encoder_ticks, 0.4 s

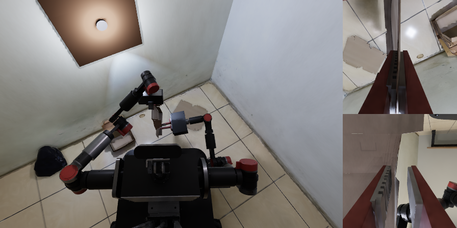R joints 125 -96 -93 -74 77 94 108, 347 14 445, -10 98 -18, -99 -11 0, 14. L joints -164 -120 128 -62 -38 128 116, 430 65 548, 1 0 -100, 1 100 0, 1. Camera -129 -40 1490, 48 -1 -88, -2 -100 0
3465,958,988,1210,2928,3121,3276,14,187,688,3508,1344,1618,3509,3368,1

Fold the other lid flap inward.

3460,958,1011,1200,2920,3139,3276,15,196,678,3493,1346,1638,3519,3376,0
